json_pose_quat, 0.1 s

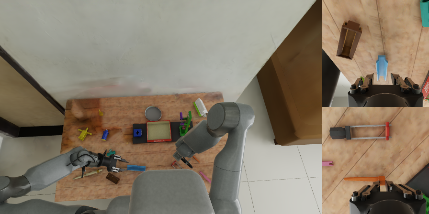R 355 -199 43, 17 -18 -97, 73 68 0, 15. L 270 166 73, -7 -68 -73, 100 -10 0, 42. Camera 48 -18 1272, 44 -2 -90, -4 -100 0
{"right": {"position": [0.355, -0.199, 0.043], "rotation": [0.114, 0.394, 0.911, -0.050], "gripper": 0.015}, "left": {"position": [0.270, 0.166, 0.073], "rotation": [0.248, 0.688, 0.625, -0.274], "gripper": 0.042}}

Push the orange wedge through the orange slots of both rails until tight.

{"right": {"position": [0.354, -0.202, 0.048], "rotation": [0.119, 0.317, 0.940, -0.040], "gripper": 0.000}, "left": {"rotation": [0.248, 0.688, 0.624, -0.275], "gripper": 0.041}}
